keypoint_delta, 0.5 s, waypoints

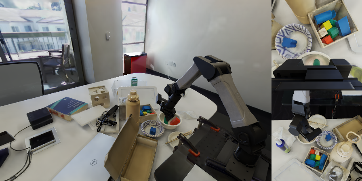R 239 589 706, -38 93 3, 15 2 99, 28. Camera 637, 1 47 88, 100 -3 0

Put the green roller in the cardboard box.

R498495503501500509498499495
